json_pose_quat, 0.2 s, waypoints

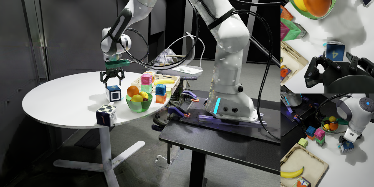R 631 -34 89, -2 -1 -100, 59 81 -2, 88. Camera -56 918 511, 43 -82 -37, -89 -46 0
{"arm": {"position": [0.631, -0.034, 0.089], "rotation": [0.007, -0.308, -0.951, 0.008], "gripper": 0.088}}

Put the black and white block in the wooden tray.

{"arm": {"position": [0.634, -0.035, 0.088], "rotation": [0.002, -0.308, -0.951, 0.003]}}
